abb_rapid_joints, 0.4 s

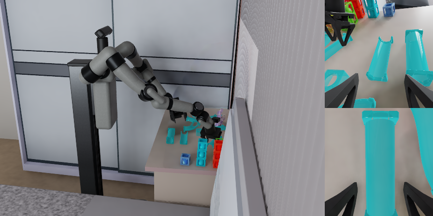R joints -38 -6 -28 -42 -24 30 -50, 596 -15 23, 20 36 -91, 91 -41 4, 60. L joints -27 56 -62 -75 33 -47 -41, 401 149 80, 23 -92 -30, -97 -18 -19, 59. Camera 480 -1755 855, -9 93 -34, 100 10 0
T_ROB_R: MoveAbsJ [-38.2,-5.6,-27.9,-41.8,-24.0,29.7,-49.9], vmax, fine, tool0;
T_ROB_R: g_MoveTo 59.6;
T_ROB_L: MoveAbsJ [-27.3,56.2,-61.6,-74.5,32.7,-46.7,-41.3], vmax, fine, tool0;
T_ROB_L: g_MoveTo 58.8;

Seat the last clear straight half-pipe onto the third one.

T_ROB_R: MoveAbsJ [-38.4,-6.1,-27.0,-41.1,-24.9,29.3,-50.7], vmax, fine, tool0;
T_ROB_R: g_MoveTo 60.0;
T_ROB_L: g_MoveTo 60.1;
